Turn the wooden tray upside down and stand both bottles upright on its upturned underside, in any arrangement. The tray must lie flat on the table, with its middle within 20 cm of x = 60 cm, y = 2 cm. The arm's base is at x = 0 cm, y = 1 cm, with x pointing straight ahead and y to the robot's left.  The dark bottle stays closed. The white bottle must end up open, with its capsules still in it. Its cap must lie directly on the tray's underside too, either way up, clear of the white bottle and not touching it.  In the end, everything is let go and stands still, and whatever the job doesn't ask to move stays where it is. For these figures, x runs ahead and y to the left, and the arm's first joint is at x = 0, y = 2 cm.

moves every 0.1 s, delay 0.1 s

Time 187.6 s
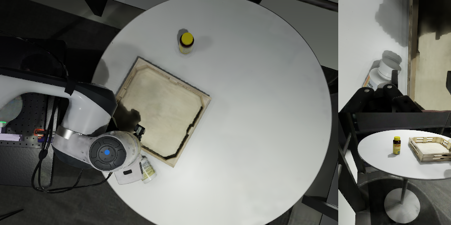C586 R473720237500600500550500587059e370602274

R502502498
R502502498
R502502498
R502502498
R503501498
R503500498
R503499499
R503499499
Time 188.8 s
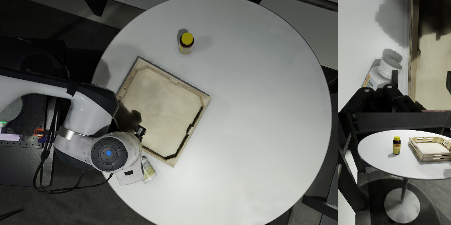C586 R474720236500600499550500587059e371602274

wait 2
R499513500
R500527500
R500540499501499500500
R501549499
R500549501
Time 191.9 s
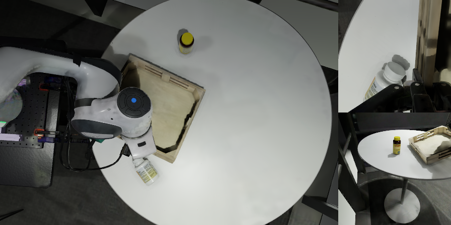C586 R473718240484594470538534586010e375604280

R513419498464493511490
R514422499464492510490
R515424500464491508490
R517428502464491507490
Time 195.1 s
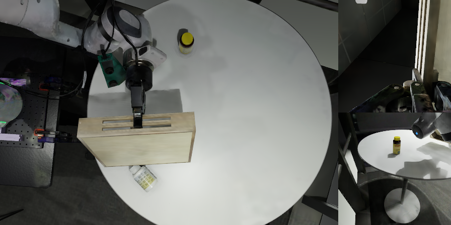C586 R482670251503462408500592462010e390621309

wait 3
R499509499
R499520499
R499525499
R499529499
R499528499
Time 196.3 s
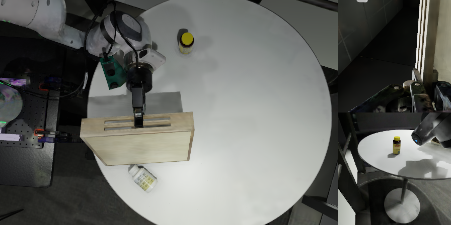C586 R482677252503461408500592461015e392624310

R499522539529500501516
R498528541533500502528
R498532540535499503518
R498536537535499503534
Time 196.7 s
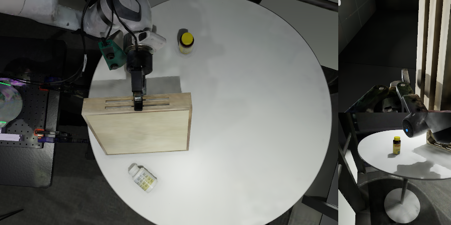C586 R482681263502481402502598481039e389621310

R499540534535499504526
R499547529535499504535
R499552525534499504525
R499557523531500503516
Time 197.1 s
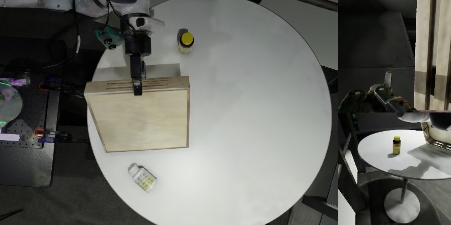C586 R482690273503511401501599511077e385617309

R499559524528500503506
R498561525525500503500
R498562526522500502500
R498563526520500502500
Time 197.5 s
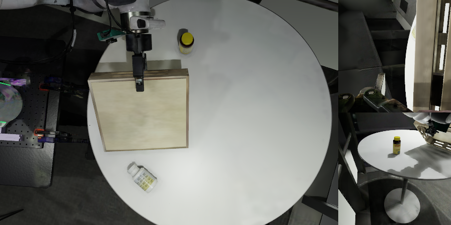C586 R482701278503532405500595532088e384615307

R497565525518500502500
R497567523515501501500
R496567522513501500500
R496563519511501500500
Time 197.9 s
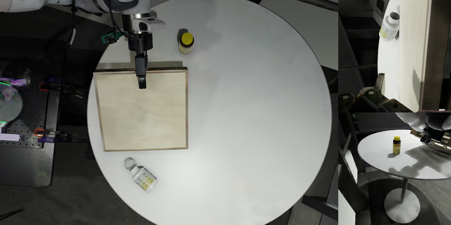C586 R482715284503545411498589545088e387617307

R497559517510501500500
R497551514508502500500
R498543512507502500500
R499532510506502500500
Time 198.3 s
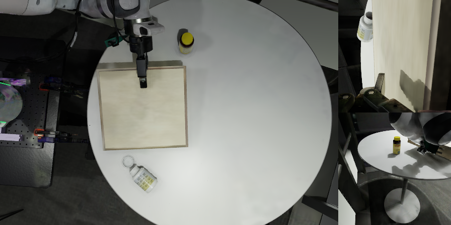C586 R481731288504550413497587550088e391622309

R499523509506502500500
R500517509506502500500
R499514509506502500500
R499513508506502500500
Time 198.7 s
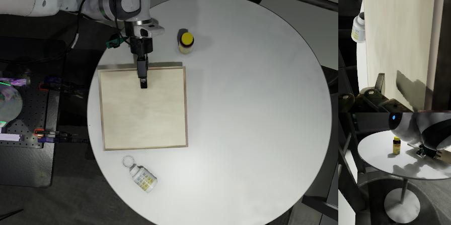C586 R481734288504550413497587550088e393624309

R499513508506502500500
R499512507505502500500
R499508505504501500500
R500505504
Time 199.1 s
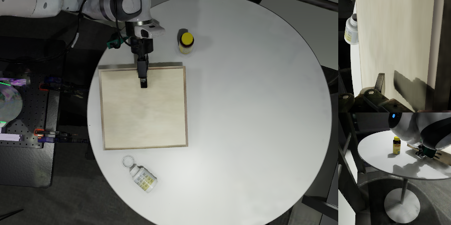C586 R481737290502553416498584553088e393624309

R500502502
hold
hold
hold
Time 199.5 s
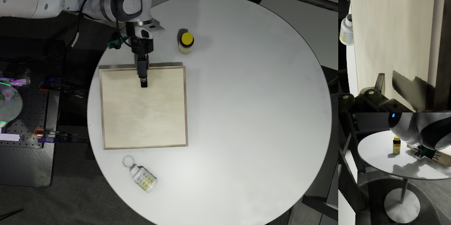C586 R481738290502555416498584555088e393625308

hold
R499499507
R499499514
R499499520
R499499523
R498497524
R497496524497501500500
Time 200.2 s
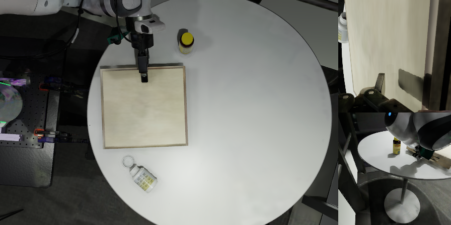C586 R481738296503557418498582557088e393625310

R497486525496501500500
R496478526496502500500
R498456520501502501500
R500438514506501502500
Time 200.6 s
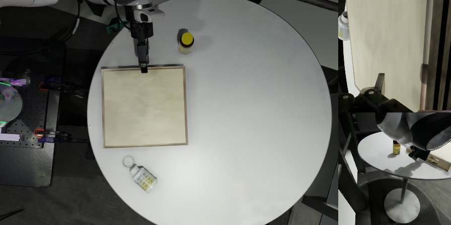C586 R482735304504556418499583556088e393625312

R516427516521500503500
R528422519535500504500
R545438526546499504500
R558458531552498503500
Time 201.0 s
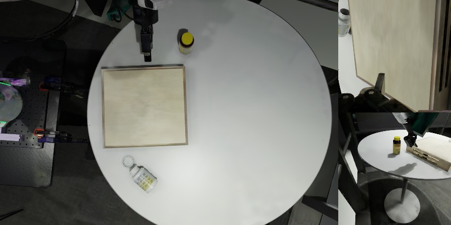C586 R488717312501573432500568573088e389620307

R567481536552497502500
R573499541550497502500
R567509540539497502500
R562514539530497502500
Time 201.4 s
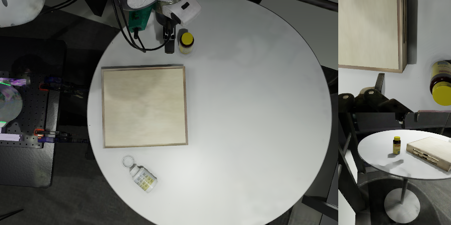C586 R503706319501597475500525597088e390616296

R543515530517497502500
R526513523509497501500
R512509515503497502500
R503505510501497502500
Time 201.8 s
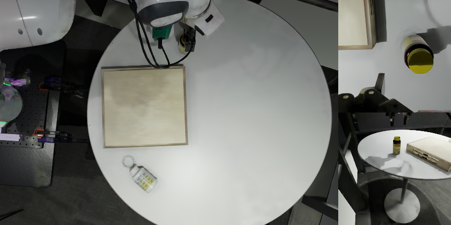C586 R519708327502600500500500600088e401627293

R499502505500497502500
R497502503499497502500
R497503501499498502500
R498503501
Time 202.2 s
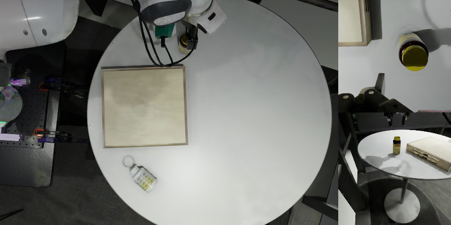C586 R519708329501600501498499600088e403629293

R499503501
R500502500
hold
R500500498
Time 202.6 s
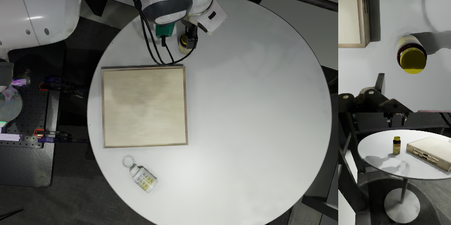C586 R519709330500600500497500600088e403630294

R500499498
R500499498
hold
hold
